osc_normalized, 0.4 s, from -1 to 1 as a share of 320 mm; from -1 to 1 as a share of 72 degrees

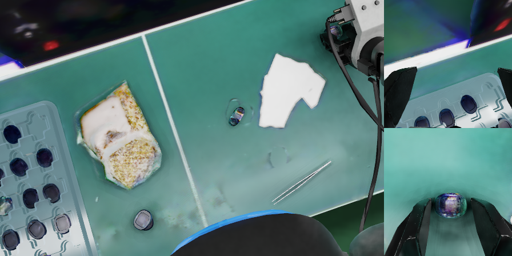R 328 -298 11, 70 5 -71, 6 -100 -1, 39. L 359 279 108, 73 -30 -61, -36 -93 3, 82. Camera 114 28 661, 20 -7 -98, -32 -95 0

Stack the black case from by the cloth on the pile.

[0.002, -0.005, 0.016, -0.001, 0.000, -0.003, 0.46, 0.000, 0.000, 0.000, 0.000, 0.000, 0.000, -1.00]
